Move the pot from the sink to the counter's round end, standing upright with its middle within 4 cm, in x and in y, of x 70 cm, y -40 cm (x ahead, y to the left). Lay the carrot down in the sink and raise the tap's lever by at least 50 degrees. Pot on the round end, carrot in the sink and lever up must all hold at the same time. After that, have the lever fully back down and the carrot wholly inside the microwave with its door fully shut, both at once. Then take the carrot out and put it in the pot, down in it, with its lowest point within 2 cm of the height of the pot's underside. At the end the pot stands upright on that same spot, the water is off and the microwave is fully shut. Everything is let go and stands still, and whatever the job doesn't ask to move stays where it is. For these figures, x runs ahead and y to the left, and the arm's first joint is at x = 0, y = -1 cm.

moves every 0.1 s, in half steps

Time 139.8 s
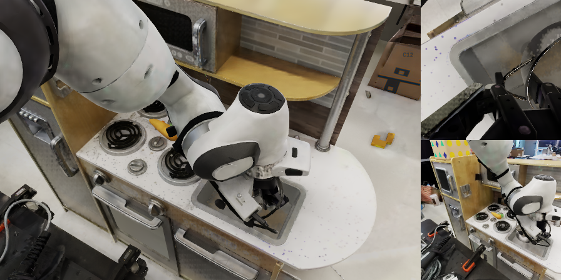C549 R528676352512599508443500582033e444536304

R550496466500514502490
R548496465500512502490
R560496457500516502490
R562496455499518504490
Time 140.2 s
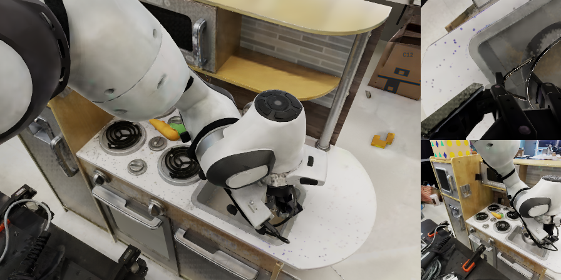C549 R536675347514599508449500586033e447538302

R571496453497522504490
R552498466499516504490
R554498464499516504490
R559498463499518504490
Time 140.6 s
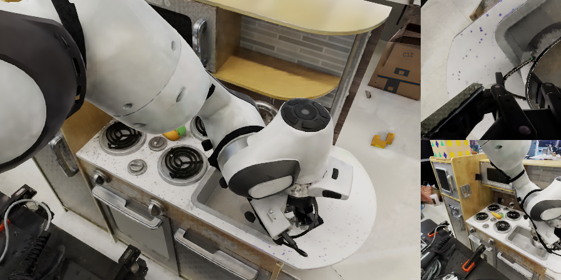C549 R545674340514599506458500591033e450540300

R568498456499522504490
R554498468499516504490
R556498467499516504490
R560498465501518506490
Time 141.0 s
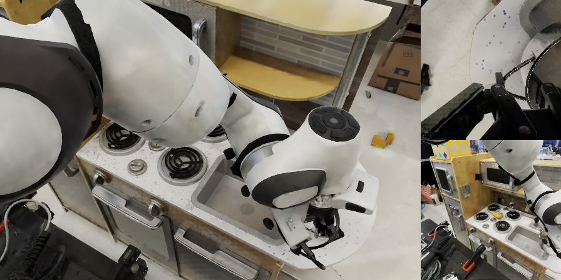C549 R555673334515599505466501594033e454544297

R570498459501522504490
R555498471501516504490
R556502469501516504490
R553504474499516504490
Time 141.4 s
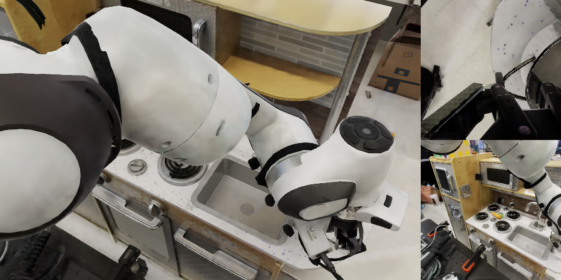C549 R564673327515599503475500597033e457549293

R553506476499516504490
R544506481499512504490
R535516485501510504490
R526520490501508504490
